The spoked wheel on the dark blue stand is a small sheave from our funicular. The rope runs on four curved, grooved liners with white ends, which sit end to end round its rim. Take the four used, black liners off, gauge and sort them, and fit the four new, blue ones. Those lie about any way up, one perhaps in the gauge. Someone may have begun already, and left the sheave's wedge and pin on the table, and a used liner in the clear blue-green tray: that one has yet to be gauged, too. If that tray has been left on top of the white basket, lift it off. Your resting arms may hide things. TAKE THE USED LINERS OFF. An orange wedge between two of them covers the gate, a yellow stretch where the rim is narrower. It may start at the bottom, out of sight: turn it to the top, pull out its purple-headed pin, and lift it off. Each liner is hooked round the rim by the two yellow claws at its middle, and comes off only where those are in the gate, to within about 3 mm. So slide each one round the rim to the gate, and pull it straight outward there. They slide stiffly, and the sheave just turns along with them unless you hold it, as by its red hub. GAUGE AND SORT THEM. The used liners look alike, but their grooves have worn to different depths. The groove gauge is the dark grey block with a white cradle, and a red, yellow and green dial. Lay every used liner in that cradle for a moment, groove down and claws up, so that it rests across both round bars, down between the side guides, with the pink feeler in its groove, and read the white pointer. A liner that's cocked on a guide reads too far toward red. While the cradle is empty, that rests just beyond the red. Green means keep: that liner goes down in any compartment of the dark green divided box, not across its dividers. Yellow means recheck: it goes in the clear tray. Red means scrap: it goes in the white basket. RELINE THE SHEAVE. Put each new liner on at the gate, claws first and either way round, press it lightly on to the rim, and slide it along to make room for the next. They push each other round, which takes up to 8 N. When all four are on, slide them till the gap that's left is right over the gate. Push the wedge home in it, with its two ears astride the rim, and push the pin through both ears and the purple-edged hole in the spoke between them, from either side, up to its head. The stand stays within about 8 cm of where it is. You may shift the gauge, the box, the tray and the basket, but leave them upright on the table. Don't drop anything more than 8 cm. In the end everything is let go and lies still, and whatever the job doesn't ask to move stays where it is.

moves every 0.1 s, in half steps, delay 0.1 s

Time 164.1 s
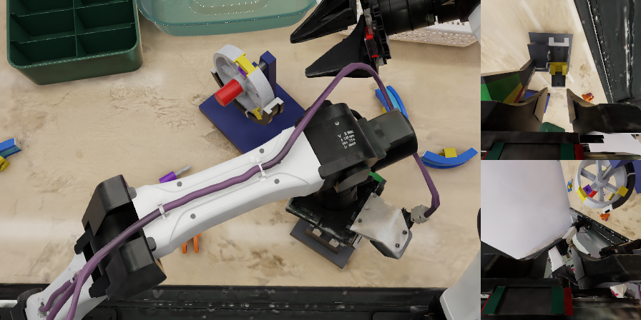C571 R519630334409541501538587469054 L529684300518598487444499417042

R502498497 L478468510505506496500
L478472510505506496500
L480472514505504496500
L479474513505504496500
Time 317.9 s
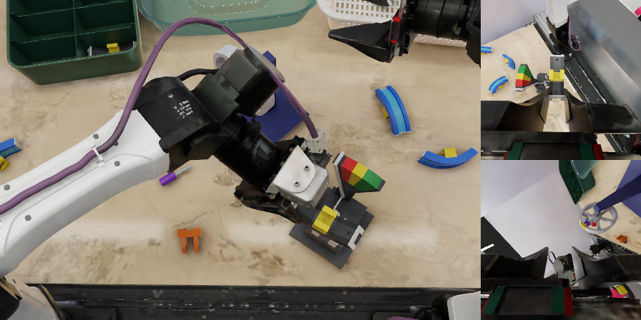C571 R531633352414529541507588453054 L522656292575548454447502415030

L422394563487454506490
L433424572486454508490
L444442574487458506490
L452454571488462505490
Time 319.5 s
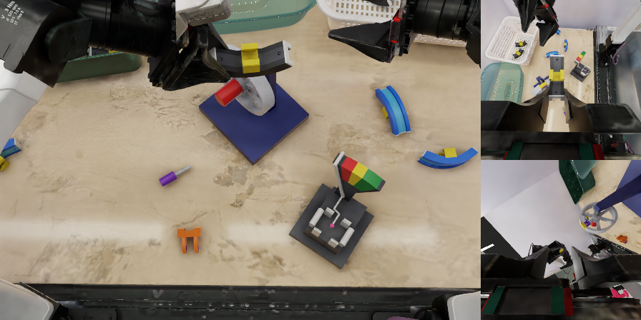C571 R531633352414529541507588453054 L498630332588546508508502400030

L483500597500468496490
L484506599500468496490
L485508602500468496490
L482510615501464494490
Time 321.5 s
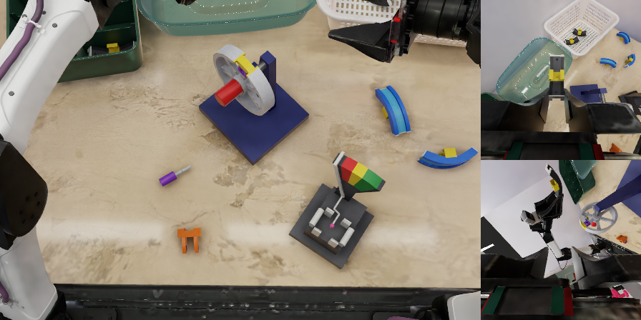C571 R531633352414529541507588453054 L492653385571547553560500420030

L492528586504478493490
L493538579503478495490
L496540579503480495490
L504542590506480494490
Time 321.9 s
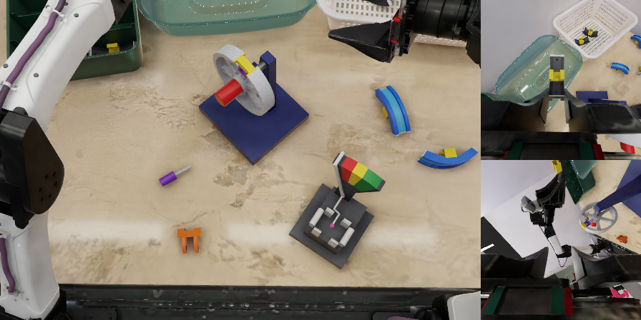C571 R531633352414529541507588453054 L492661394566548558566499425030

L503532575506482494490
L504544569503484495490
L508546567503486495490
L513548577507486492490
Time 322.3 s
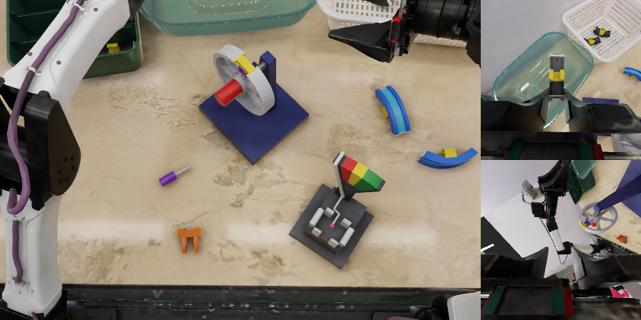C571 R531633352414529541507588453054 L493669402563548561570499429030

L510540566506486494490
L511552562504488493490
L515552562506488494490
L523552569509490492490
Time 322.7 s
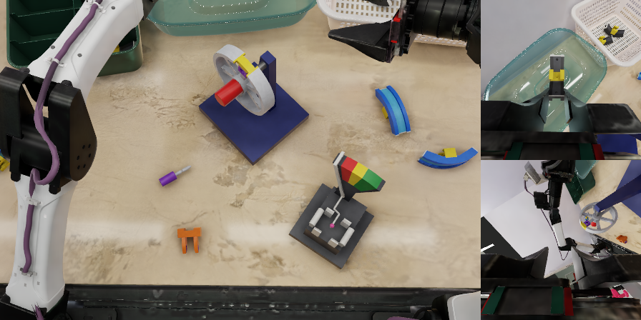C571 R531633352414529541507588453054 L495678410560548563573499431030

L519540555508490493490
L520550546507492492490
L521550540507494492490
L521530540511494493490
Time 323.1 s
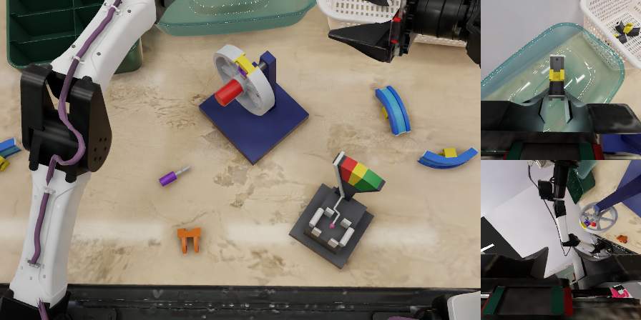C571 R531633352414529541507588453054 L496687415559548565574499433030

L516536532509496492490
L510538522507496492490
L507530520507496492490
L505538515503496495490
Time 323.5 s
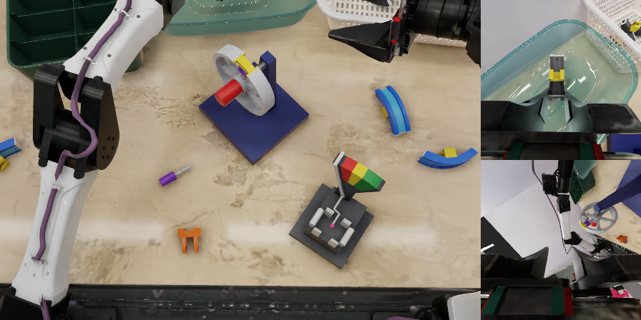C571 R531633352414529541507588453054 L498693418559546566575500434030

L502550508
L501554505
L500556504495496497490
L501548505
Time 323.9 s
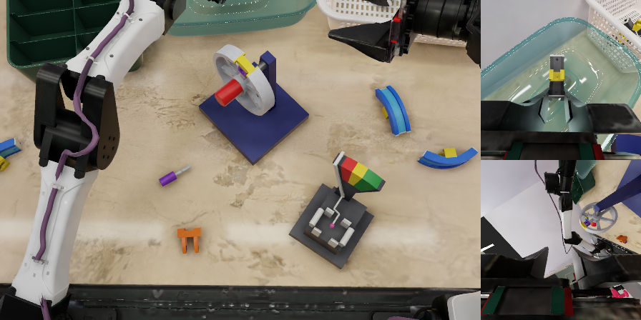C571 R531633352414529541507588453054 L498696419559545567575501434030

L500540507
L501538505497496498490
L500542504
L500538504
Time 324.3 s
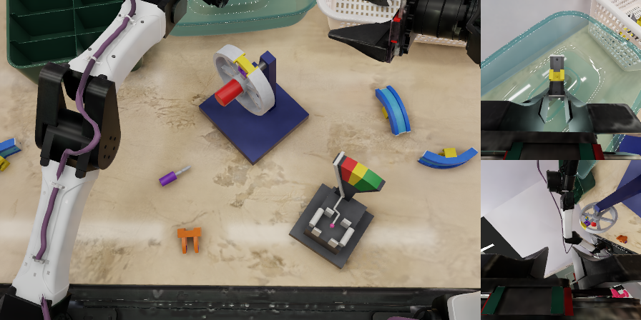C571 R531633352414529541507588453054 L498698418559545567575500434030

L500536504
L500532504
L500532504
L500530504
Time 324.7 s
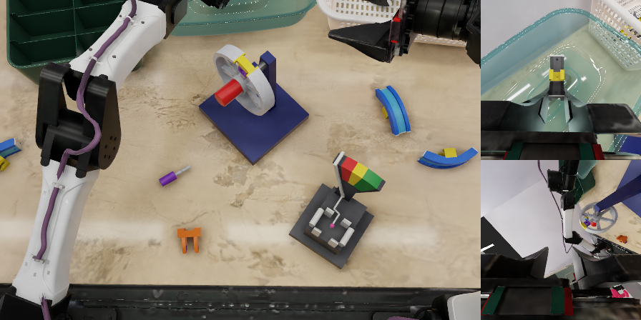C571 R531633352414529541507588453054 L498699418559546567575500434030

L501530505
L500528504
L501522503
L499508502
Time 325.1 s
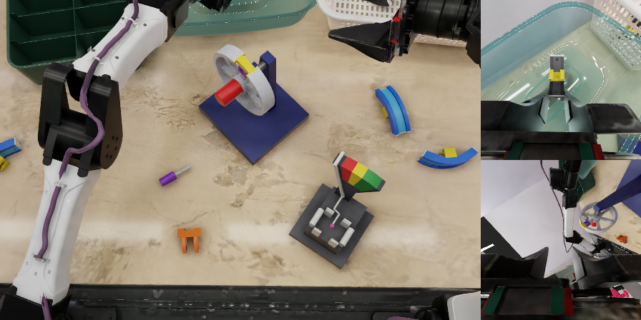C571 R531633352414529541507588453054 L498703419558546567576499435030

L501494503
L502492501
L500492500
L500492500
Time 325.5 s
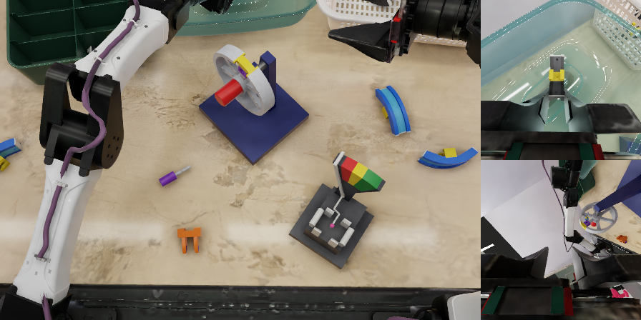C571 R531633352414529541507588453054 L498704419558546567576499435030

L500492500
L500492500
L500494500
L500494500
L500494500
R501512494501496494506 L500494500500500500519
R504524489503494488506 L500494500500500500519
R515544486508488474505 L500494500500500500517
R526560487514484464500 L500494500
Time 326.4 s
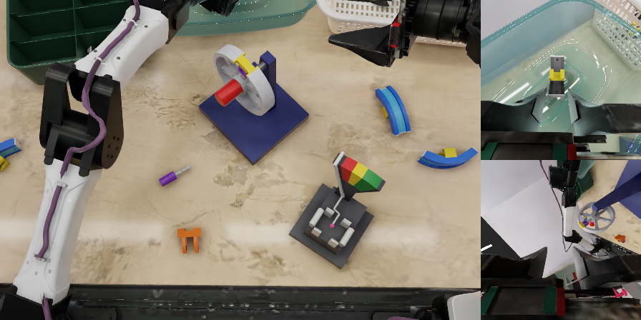C571 R531635350414531540510588453059 L498704419558546567576499435047

R540566495522482455500 L499494497497500501500
R549576503523482449500 L498496492495500501500
R553582505524482447500 L498474492494500503500
R555582504523480444500 L498452492494500503500
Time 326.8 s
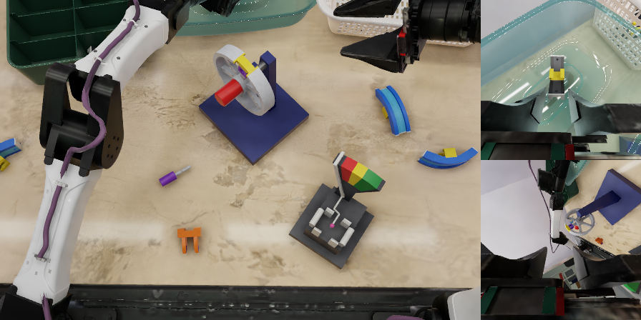C571 R535641350417541537526589461060 L498704419558546567576498435048

R555584504524480442500 L500428496497500501500
R557582505524480442500 L502408501504500498500
R559580506526480443500 L503412502506500497500
R559578509526480443500 L503416502506502497500
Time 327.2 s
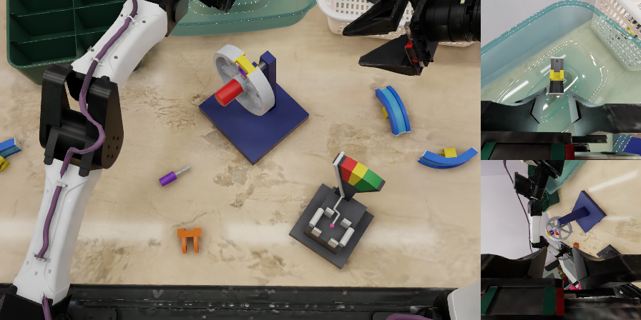C571 R542652351426557536552582476060 L498701418558549566576498435048

R560576512526478443500 L499412497509502496500
R557576512527478442500 L493410492509502496500
R559576513525478441500 L487404479508502498500
R559578513525480441500 L482400471506502497500
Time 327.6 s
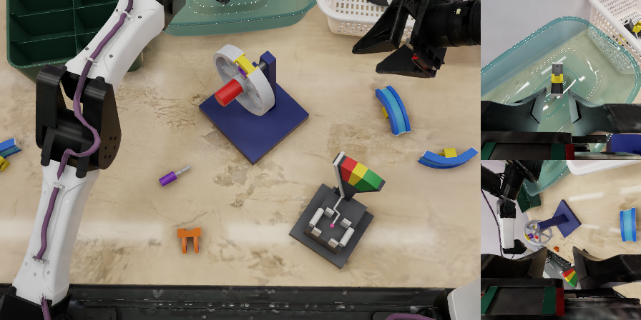C571 R548660352437568537570571489060 L498695418558547567576498435048

R562582513524480442500 L480398463506502497500
R564584514524480442500 L477400456506502497500
R561572519529480443500 L482404448506502497500
R557560521530480444500 L486404444507504495500
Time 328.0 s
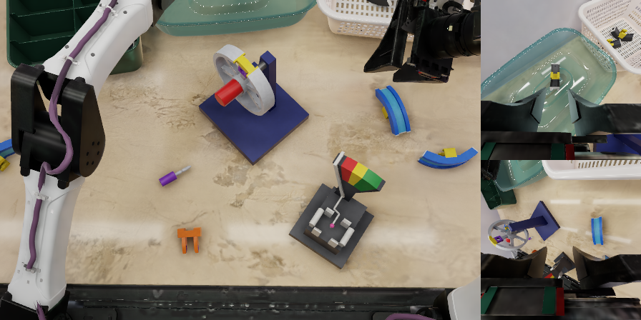C571 R557673352453580538587550502060 L496682412558547567576498435048

R544538521529482454500 L492418458507504495500
R538524522528484459500 L494416459510504494500
R537518524530484460500 L496416456510504494500
R536518521528484459500 L496424447507504495500
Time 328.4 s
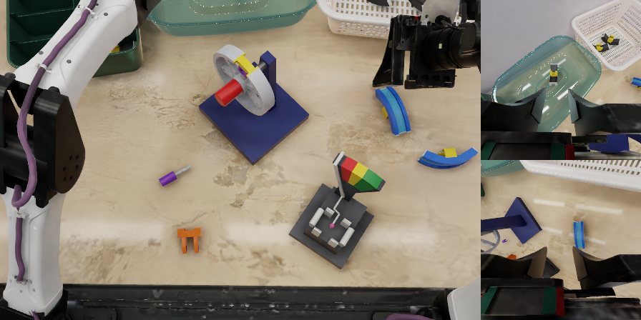C571 R563682352465584540593534511060 L494671406558544568576499435048

R536522518526484459500 L499410442511504493500
R534522517525484461500 L501402438514506492500
R534522517525486461500 L500404436512504491500
R526510515522488469500 L503426455511504493500
